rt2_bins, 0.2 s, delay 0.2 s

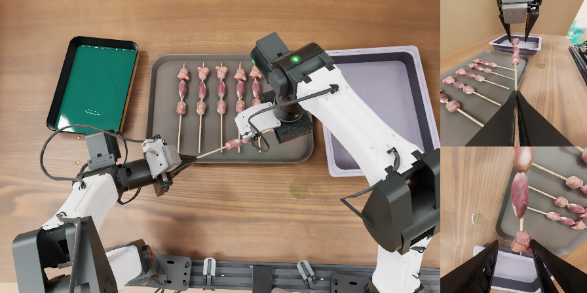R 320 -17 127, -3 0 -100, 90 44 -2, 52. L 235 170 103, 42 -84 -33, -89 -45 1, 3. Camera 32 53 880, 29 7 -95, 11 -99 -4

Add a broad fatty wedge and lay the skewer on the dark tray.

0 128 84 130 127 128 104 116 132 126 125 128 142 144 255
